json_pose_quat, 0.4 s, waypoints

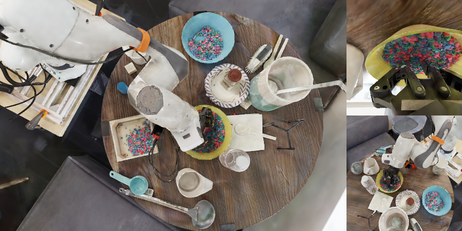R 645 -15 36, 54 6 -84, -11 99 1, 31. Camera 557 -102 919, -5 10 -99, 88 47 0
{"arm": {"position": [0.645, -0.015, 0.036], "rotation": [0.281, -0.050, 0.958, 0.018], "gripper": 0.031}}

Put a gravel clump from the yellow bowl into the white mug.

{"arm": {"position": [0.646, -0.016, 0.022], "rotation": [0.283, -0.050, 0.958, 0.012], "gripper": 0.030}}
